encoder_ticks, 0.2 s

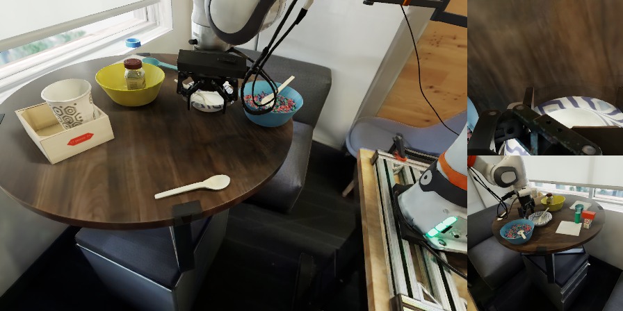R joints 13 18 -14 -119 7 139 64, 594 -11 25, 3 -1 -100, 94 33 3, 87. Camera 371 508 379, 19 -72 -67, -94 -34 10
2192,2256,1888,690,2123,3635,2778,87

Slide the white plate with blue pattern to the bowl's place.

2163,2300,1880,758,2142,3588,2779,87
